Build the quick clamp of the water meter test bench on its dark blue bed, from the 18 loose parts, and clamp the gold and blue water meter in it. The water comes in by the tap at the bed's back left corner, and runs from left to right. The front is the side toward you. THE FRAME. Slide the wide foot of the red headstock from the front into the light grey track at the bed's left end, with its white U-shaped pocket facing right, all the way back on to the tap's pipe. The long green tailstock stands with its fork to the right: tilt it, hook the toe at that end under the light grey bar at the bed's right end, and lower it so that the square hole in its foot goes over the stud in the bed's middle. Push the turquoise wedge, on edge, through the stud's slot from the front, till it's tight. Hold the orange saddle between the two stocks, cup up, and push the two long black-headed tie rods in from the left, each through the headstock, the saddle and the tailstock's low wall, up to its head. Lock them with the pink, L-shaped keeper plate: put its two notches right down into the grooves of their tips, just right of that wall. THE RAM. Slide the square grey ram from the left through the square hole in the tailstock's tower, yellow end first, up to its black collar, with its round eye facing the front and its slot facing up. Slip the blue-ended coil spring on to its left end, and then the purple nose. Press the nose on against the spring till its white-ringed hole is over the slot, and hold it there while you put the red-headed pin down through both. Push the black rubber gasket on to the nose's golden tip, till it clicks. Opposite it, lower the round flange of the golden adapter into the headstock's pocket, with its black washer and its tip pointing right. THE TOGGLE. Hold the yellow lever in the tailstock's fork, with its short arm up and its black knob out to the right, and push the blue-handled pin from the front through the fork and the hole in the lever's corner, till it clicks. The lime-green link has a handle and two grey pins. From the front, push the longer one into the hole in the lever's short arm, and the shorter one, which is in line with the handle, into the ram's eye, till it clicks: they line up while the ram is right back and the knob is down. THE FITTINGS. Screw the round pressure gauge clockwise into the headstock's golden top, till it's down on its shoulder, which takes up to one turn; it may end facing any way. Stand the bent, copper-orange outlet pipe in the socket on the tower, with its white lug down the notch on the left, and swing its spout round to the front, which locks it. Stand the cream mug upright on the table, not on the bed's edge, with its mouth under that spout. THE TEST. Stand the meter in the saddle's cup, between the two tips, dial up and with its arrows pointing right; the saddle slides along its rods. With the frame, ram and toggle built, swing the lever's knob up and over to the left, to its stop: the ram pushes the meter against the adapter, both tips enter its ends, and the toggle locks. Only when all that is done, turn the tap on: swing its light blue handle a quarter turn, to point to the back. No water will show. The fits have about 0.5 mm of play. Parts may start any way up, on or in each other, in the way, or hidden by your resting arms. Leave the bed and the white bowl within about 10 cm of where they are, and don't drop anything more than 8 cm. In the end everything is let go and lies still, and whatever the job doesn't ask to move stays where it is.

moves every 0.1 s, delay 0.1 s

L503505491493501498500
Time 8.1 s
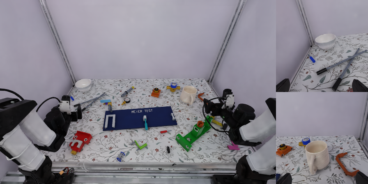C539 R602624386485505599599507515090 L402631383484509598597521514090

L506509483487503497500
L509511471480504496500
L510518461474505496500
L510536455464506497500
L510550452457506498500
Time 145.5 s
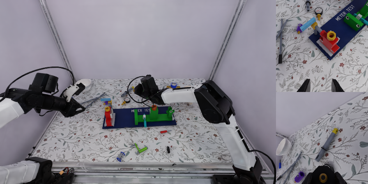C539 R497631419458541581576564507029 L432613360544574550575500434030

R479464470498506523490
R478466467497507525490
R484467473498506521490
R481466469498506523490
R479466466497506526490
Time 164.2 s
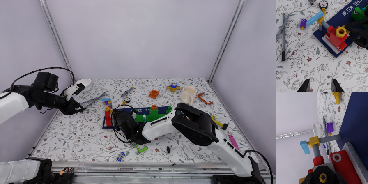C539 R465643378448523582505597476043 L427617364541578547576499435030

R498485501502501506500 L501493500503504500500
R498484501502501506500 L501493500503502499500
R498484501502501506500 L501493500502502499500
R498485502502501506500 L500494500
R502483498503501506500 L489501510500503503500
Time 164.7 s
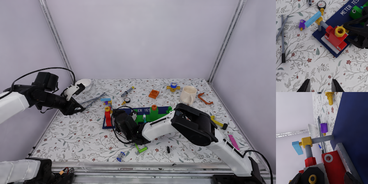C539 R465645377448525582507596475058 L428617364543577547573501432030

R505481494503502507500 L479510519499506506500
R507480491503502507500 L474517525497507508500
R511479487502502506500 L473525527495509509507
R514479483501502505500 L475525525495510509507
R514478480500502505500 L474522526495510509505
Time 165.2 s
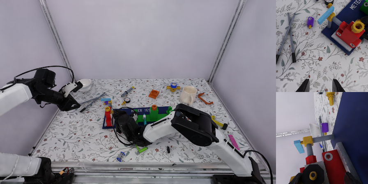C539 R467645376447523582506597476058 L419620373539581543570504429034

R512480479501501503500 L473523526495509509500
R510482479501500501500 L472524526495509509500
R509481482501500501500 L472525524494509509500
R510474492502500500500 L471527524494508509500
R510467499503500498500 L470528524493508510500
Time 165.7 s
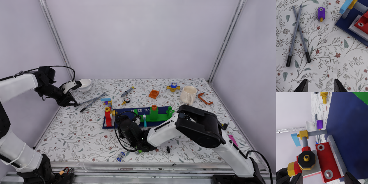C539 R470646368447527580512596476058 L409626385536586537562507422037

R510461504504500497500 L470529522493508510500
R507457508505498495500 L470530522493507510500
R506458512506497494500 L470530522493507510500
R507462515506496492500 L471530521493507510500
R508464520507495489500 L472532522493506510500
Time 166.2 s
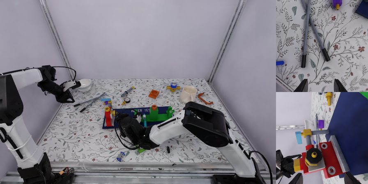C539 R472642368447531579522595478058 L398634398531590531554510417037

R506461522508494488500 L473534522492505509500
R503458519508495491500 L478530514493504507500
R502453522509493491500 L481529512493503506500
R503453525509492489500 L484528508494502506500
R506453530510490485500 L488527506494501505500
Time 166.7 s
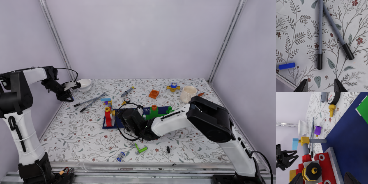C539 R476642375449538577541589483058 L391642408527593527548512413037

R509453534511489483500 L492529502493501504500
R511454534511487482516 L495524497494500503500
R512457533511486481516 L496517497495500503500
R512459531510485481510 L496512496496499502500
R513460531510484481500 L497511496496499502500
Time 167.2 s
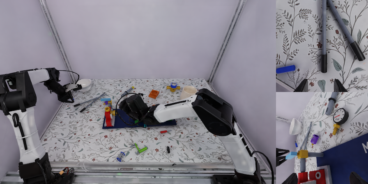C539 R480638388450547573564577495074 L389647410525594524546510412037

R515462531510483481500 L497511496496499502500
R517464531510482481500 L497511496496499502500
R519468530510481482500 L497510496497499502500
R519472529510481482500 L498507497497499501500
R521476528509480482500 L499504498
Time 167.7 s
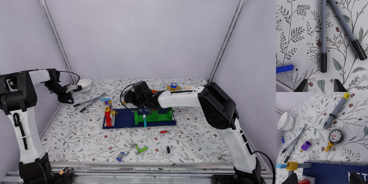C539 R488634400450556566581558512074 L388649410524595522546509412037

R522479529509479482500 L500502498
R524484529509478483500 L501501498
R526492529508478482500
R529501527507477482500 L501499499
R530505526507476482500
